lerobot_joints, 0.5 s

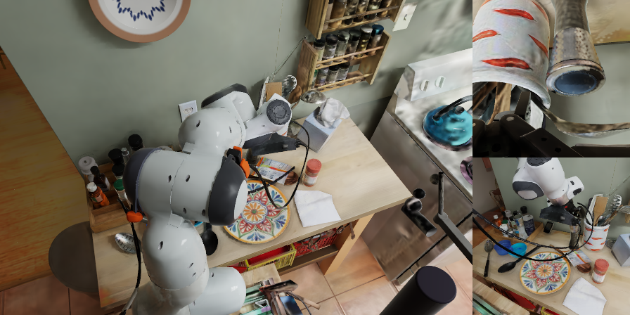R joints -5 4 -29 -129 55 157 -76, 533 -351 232, 58 -7 -81, 11 99 0, 88. Camera -236 -39 1126, 59 -18 -79, -29 -96 0
{"j1.pos": -5.4, "j2.pos": 3.7, "j3.pos": -29.3, "j4.pos": -128.8, "j5.pos": 54.6, "j6.pos": 157.1, "j7.pos": -75.5, "grip.pos": 100}

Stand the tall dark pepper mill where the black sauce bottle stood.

{"j1.pos": -5.3, "j2.pos": 5.0, "j3.pos": -29.7, "j4.pos": -127.7, "j5.pos": 56.4, "j6.pos": 156.2, "j7.pos": -77.5, "grip.pos": 100}
